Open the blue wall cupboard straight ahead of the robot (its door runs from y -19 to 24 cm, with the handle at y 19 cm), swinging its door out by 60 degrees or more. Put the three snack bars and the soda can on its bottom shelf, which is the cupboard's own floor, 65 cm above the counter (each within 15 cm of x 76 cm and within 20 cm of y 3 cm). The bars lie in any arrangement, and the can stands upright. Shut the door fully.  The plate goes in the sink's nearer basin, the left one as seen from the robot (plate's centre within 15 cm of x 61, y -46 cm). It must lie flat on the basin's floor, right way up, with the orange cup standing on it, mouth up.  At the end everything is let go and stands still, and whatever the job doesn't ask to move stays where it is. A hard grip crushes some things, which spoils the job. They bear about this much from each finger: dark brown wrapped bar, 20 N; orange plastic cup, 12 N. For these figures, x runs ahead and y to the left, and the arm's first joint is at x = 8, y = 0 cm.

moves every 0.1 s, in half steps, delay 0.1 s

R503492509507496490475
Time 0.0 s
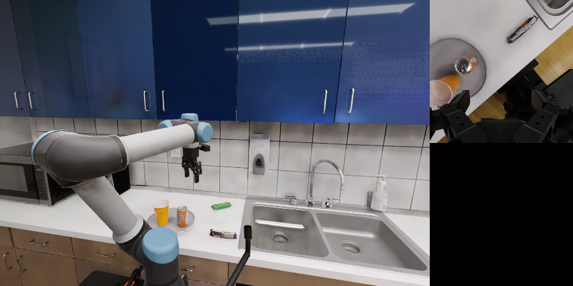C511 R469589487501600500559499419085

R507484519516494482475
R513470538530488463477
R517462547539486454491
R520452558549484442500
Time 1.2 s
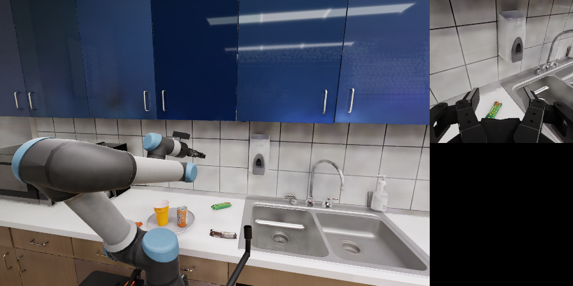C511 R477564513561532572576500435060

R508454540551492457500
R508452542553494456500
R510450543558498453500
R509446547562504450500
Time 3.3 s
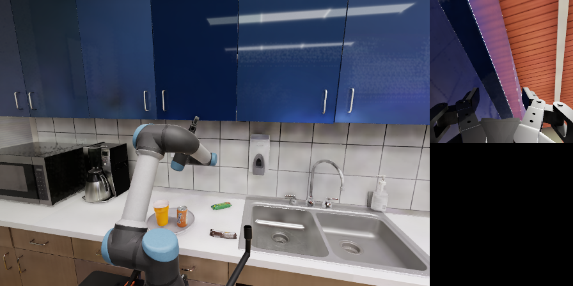C511 R472518533539408502506500400060

R497504497498500499475
R497504495500500500477
R497502495500500500492
R499500491500498500500
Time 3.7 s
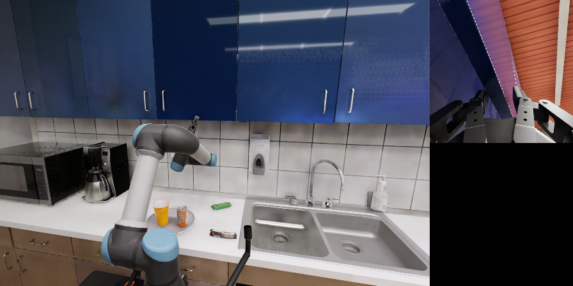C511 R472518533539408503506500400035

R497500491500496500500
R497498489500494500500
R498500487
R496500480500492500500
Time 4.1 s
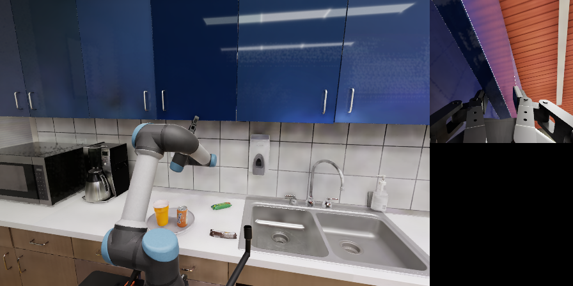C511 R472518531539408504509500400035

R496500474500490500500
R495498456499482502500
R494498444499478502500
R498498424501472503500
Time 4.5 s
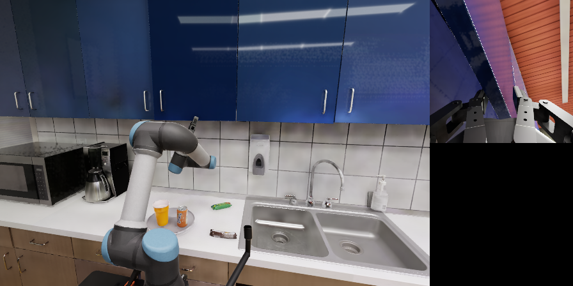C511 R471518526539408508517499401035

R502498413501468504500
R512498399500466506500
R519498393498466508500
R531498392497468510500
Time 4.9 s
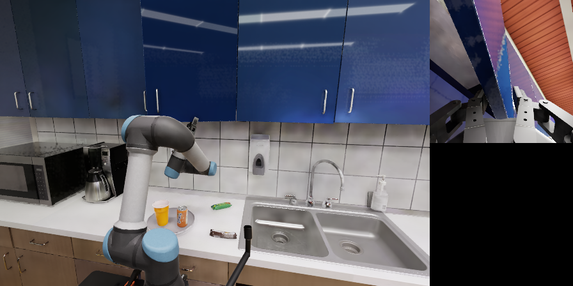C511 R472518510540410516536500407035

R538498397495470511500
R548498404495472511500
R555500410495474509500
R563500419499470504500
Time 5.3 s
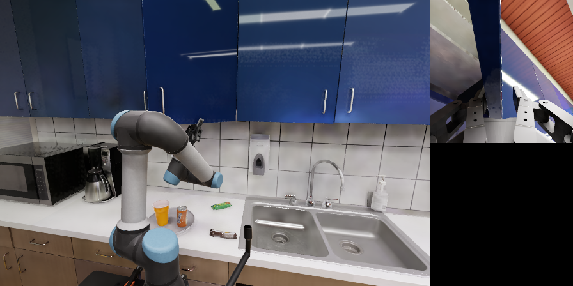C511 R479518492541413526553500415035

R567500425500468500500
R570500436503466497500
R570500444503468497500
R565502457506468494500
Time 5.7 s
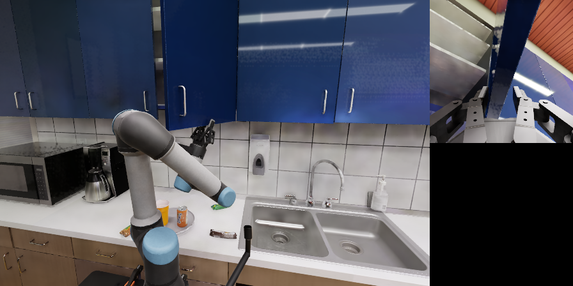C511 R491518479535413534569500428035

R562502463508468494500
R554502473509472492500
R551500478508474494500
R540502487508480494500
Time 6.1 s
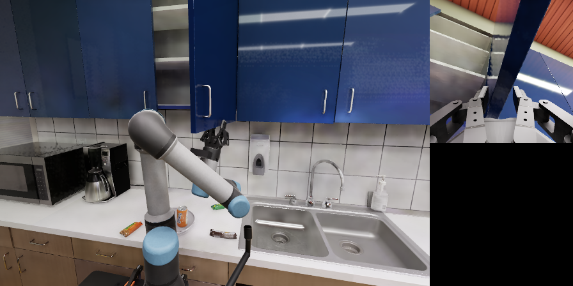C511 R502518473524410535582500442035

R535502490508482496500
R525502493505488497500
R521500494504490499500
R511502497
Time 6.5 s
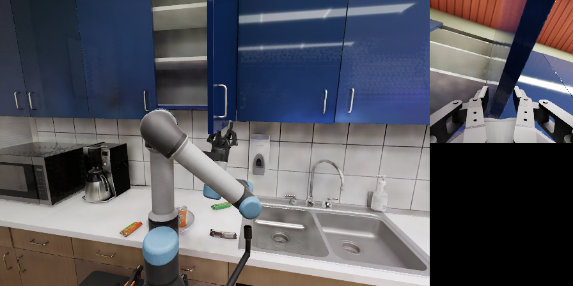C511 R508518471518408533587499451035

R506502500
hold
hold
hold
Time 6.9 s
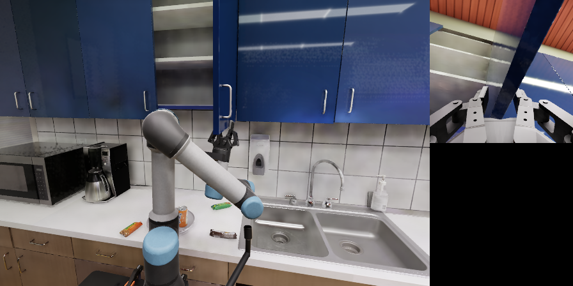C511 R508518471518407533588500453035

hold
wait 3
R501522498500500500521
R501542498500500500521
R495580509495500503520
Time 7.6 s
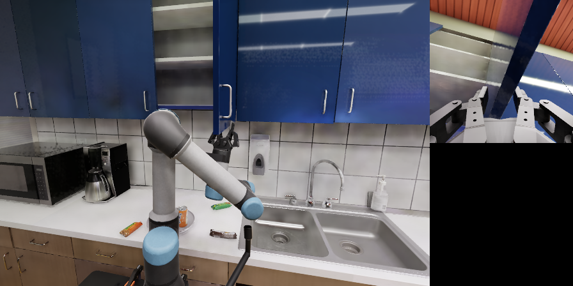C511 R509520471518407533588500453043

R490602520492502504507
R468606557479504512500
R450592587469508518500
R432576613459510523500
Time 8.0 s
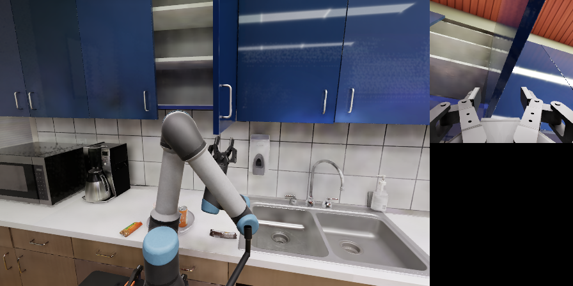C511 R505537476523411539587500451056

R431572615457510524500
R427568614458510527500
R428568612458510527500
R423572606458508527500
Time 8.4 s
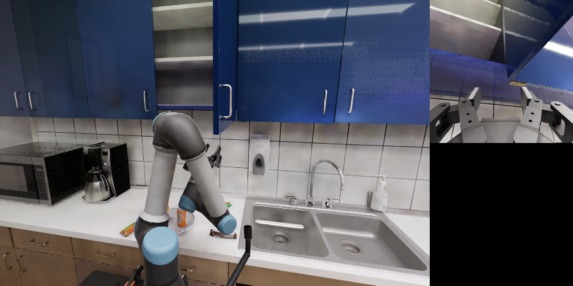C511 R493550497539429558584500445056

R421574599456506528500
R411584584452504533500
R406590574447502536500
R398598552445498537500
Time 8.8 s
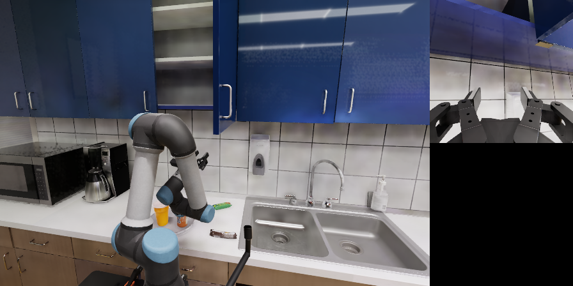C511 R478564515552457574582500442056

R394598538445494537500
R390600510445490537500
R390602495445488537500
R390602476448486534500
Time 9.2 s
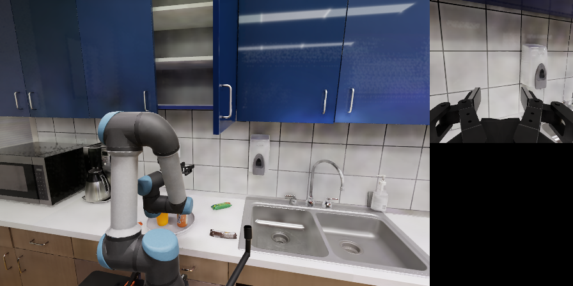C511 R459583521554499584584500446056

R389598472451488531500
R388594461456490526500
R389592459459492523500
R388588455464492520500
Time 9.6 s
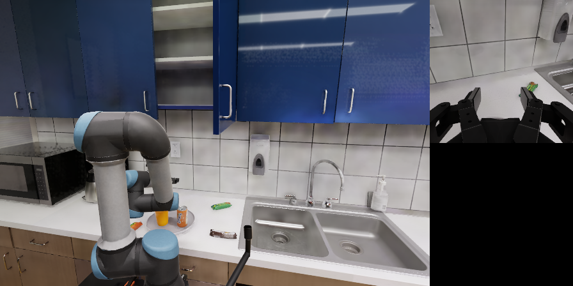C511 R439601516545535582588500452056

R386584454467494517500
R386580450472496515500
R384578448477498512500
R385578446480500511500
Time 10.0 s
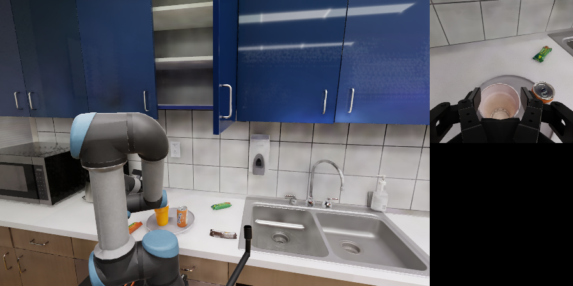C511 R418617507538556574589500455056

R385578446482500509500
R388584449482502509500
R391590452484502510500
R409598468485502508500
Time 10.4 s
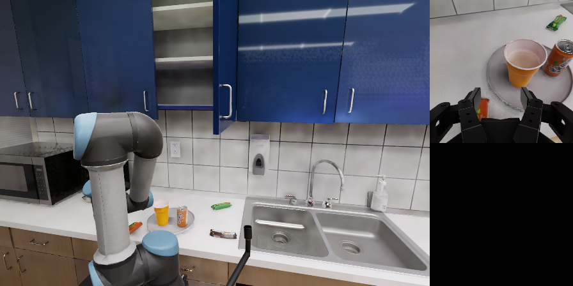C511 R397632498534566567589500455056

R427602479487500507500
R461586498491500503500
R481566507
R499532510
